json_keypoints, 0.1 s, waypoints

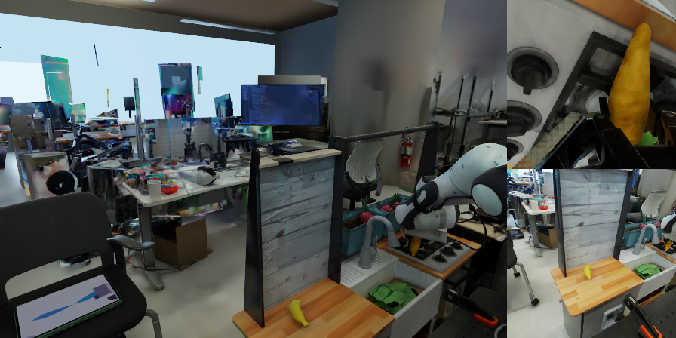R 642 -531 48, 23 -34 -91, 87 50 3, 35. Camera 115 603 636, 81 -53 -25, -54 -84 0
{"arm": {"points": [614.3, -489.4, 157.4, 617.8, -544.1, 47.2, 665.3, -516.9, 48.8]}}

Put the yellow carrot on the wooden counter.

{"arm": {"points": [617.9, -492.2, 164.8, 637.5, -538.3, 55.2, 654.8, -528.2, 55.9]}}
